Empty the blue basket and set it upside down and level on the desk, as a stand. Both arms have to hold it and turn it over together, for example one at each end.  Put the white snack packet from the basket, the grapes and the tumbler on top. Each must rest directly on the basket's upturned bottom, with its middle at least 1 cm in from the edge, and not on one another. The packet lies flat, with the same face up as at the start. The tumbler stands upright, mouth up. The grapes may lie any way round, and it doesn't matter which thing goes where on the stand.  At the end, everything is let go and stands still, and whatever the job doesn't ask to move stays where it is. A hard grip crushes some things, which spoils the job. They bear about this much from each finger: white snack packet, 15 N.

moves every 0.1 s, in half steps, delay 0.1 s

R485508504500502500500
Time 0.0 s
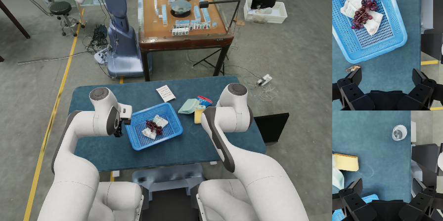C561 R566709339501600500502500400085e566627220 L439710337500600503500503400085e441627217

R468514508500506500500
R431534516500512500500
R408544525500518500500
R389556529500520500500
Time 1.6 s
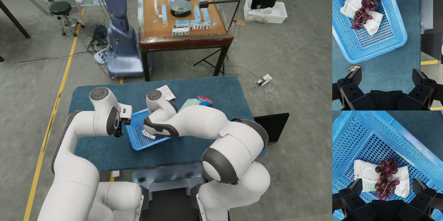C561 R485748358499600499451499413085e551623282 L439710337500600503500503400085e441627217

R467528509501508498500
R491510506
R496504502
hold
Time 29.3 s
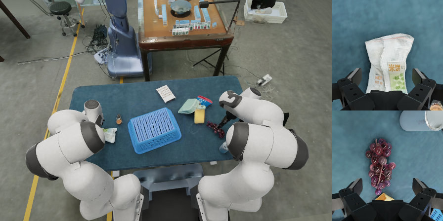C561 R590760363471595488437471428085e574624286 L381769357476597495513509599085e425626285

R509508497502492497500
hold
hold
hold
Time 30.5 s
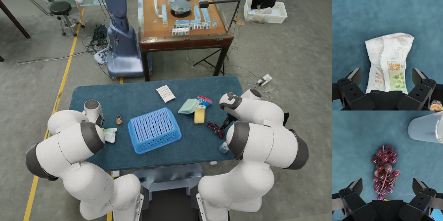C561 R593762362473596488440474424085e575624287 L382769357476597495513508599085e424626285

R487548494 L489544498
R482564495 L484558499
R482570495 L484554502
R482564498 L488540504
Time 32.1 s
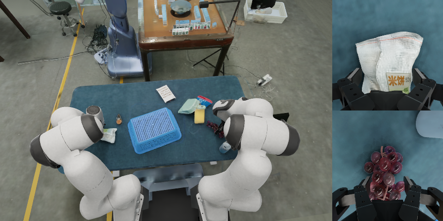C561 R588778360473596488441474424055e575629296 L379782356476597495513508599085e419632295

R501430498
R499448497
R499482497
R501494498
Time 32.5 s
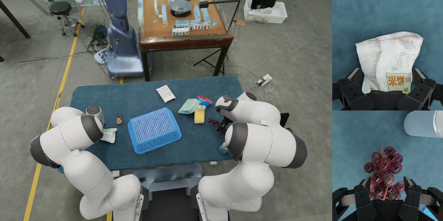C561 R588765360473596488441474424055e574624286 L379782356476597495513508599085e419632295

hold
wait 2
R490496501503492499490 L502498501500500500495
R479492503506484499490 L502498501500500500495
R455482506509468497490
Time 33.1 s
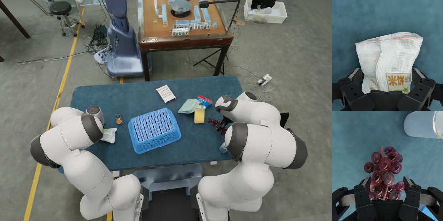C561 R587764360474596488444475421055e573624285 L379782357476597495513508599082e419632295

R440478508513454495490
R426472510514446493490 L501490498
R424472509514440493490 L501482498
R426472510512440493490 L501450498
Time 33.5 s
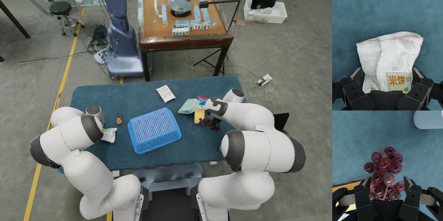C561 R573759362482598489476485404055e568621280 L379781357476597495513508599080e420631294

R427472511512440493490 L501426498
R427472511510438492490 L499428497
R425470512508438491490 L502448497
R425470512506438492490 L504482498
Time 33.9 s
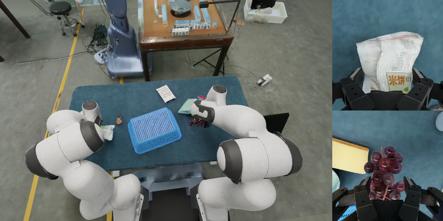C561 R556753365493599491523493403055e564620276 L378769357476597495513508599080e424626286

R425470512503440492490 L501494498
R426474513501440491490 L499498497
R423476514501438491490
R421486514498438492490
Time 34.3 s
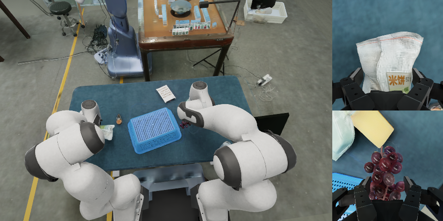C561 R539747367503600493565492425055e560620275 L379768357476597495513508599080e425625284

R422490515497438491490
R421494517495440489490
R419496516495440489490
R419498516492438490490
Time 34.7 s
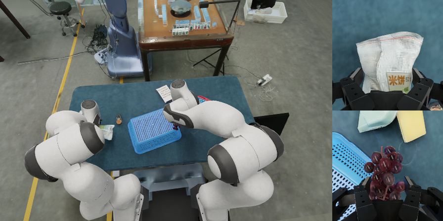C561 R522745370513599494592486464055e556622280 L378767357476597495513508599080e425625284

R421498517491438489490
R421496517489440488490
R419496516489442488490
R432510515488452489490
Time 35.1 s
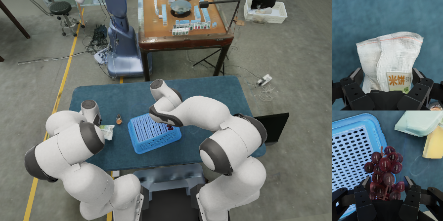C561 R504745372524597497597477512055e551626289 L379767357476597495513508599080e425625284

R448524513488462492490
R473534511493478496490
R487534505498490499490
R496520502
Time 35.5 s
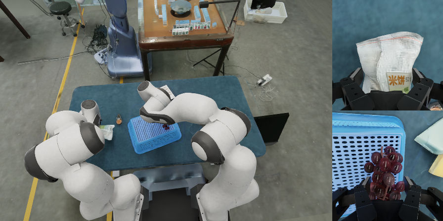C561 R495750374529596497590474536055e546632297 L379767357476597495513508599080e425625284

R499512502
hold
hold
R499500502500500500531
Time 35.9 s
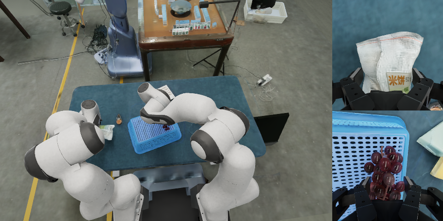C561 R494753374529596497589474537055e545632298 L379767357476597495513508599080e425625284

R499500502500500500531
R500500500500500500531
R500500500500500500523
R496488499500500500514
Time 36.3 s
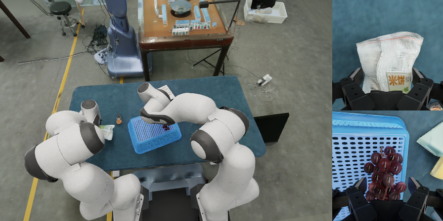C561 R494753375529596497589474537071e545632299 L379767357476597495513508599080e425625284

R493476500500500500505
R483438500
R474412499
R475418498
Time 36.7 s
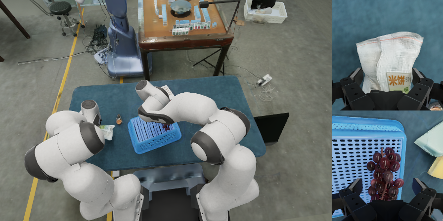C561 R493748375529596498589474536085e545632297 L379767357476597495513508599080e425625284

R483446496
R497484498
R500496500
hold
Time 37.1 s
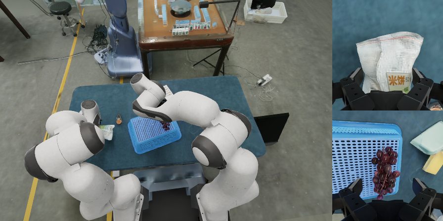C561 R489735375529596498589473537085e545630294 L379767357476597495513508599080e425625284

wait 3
R516500491499504502500 L513492502500506500500
R532502485501506503500 L525484502500512500500
R571504470501512506500 L551464503500522500500
R596508458501516510500 L570452504501530498500
